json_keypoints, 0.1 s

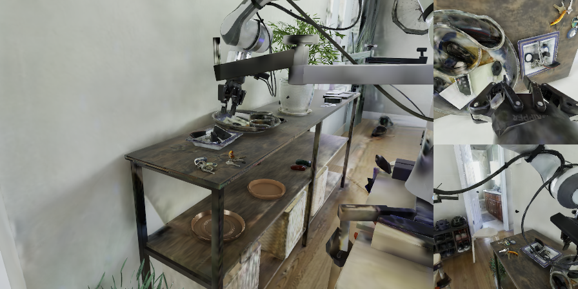R 661 -156 84, 5 27 -96, 15 95 27, 51. Camera 68 758 322, 55 -77 -32, -82 -58 0
{"arm": {"points": [654.8, -187.9, 199.6, 655.8, -189.6, 74.5, 666.1, -122.2, 93.7]}}

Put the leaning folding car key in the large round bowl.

{"arm": {"points": [623.8, -175.8, 203.1, 624.7, -152.2, 80.4, 628.5, -90.4, 112.0]}}
